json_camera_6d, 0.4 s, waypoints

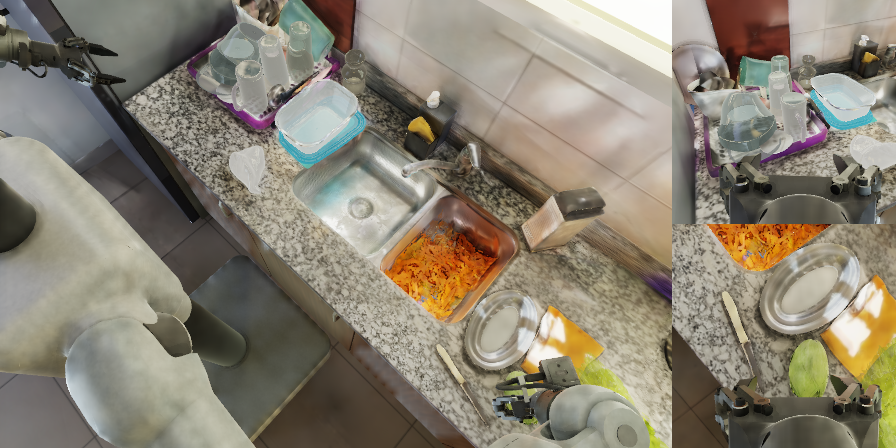R 358 335 748, 14 30 94, 97 -22 -7, 89. L -521 -376 928, 74 -8 67, 41 84 -35, 89. Camera 1123, 0 -42 -91
{"right": {"position": [0.358, 0.335, 0.748], "rotation": [-0.184, -0.927, 0.325, 0.973, -0.218, -0.070], "gripper": 0.089}, "left": {"position": [-0.521, -0.376, 0.928], "rotation": [0.532, -0.534, -0.657, 0.408, 0.842, -0.354], "gripper": 0.089}}

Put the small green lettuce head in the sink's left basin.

{"right": {"position": [0.379, 0.346, 0.754], "rotation": [-0.228, -0.886, 0.404, 0.963, -0.266, -0.039], "gripper": 0.089}, "left": {"position": [-0.521, -0.376, 0.928], "rotation": [0.532, -0.534, -0.657, 0.408, 0.842, -0.354], "gripper": 0.089}}
